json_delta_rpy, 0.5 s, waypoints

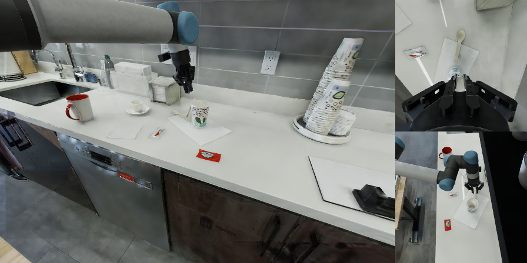R 796 -152 169, 13 -21 -97, 97 -18 17, 18. Camera 155 -443 385, 79 30 -53, 37 -93 3

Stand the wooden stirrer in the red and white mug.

{"arm": {"position": {"x": 2.9, "y": 5.6, "z": -8.6}, "rotation": {"roll": -1.6, "pitch": 0.8, "yaw": 0.6}}}
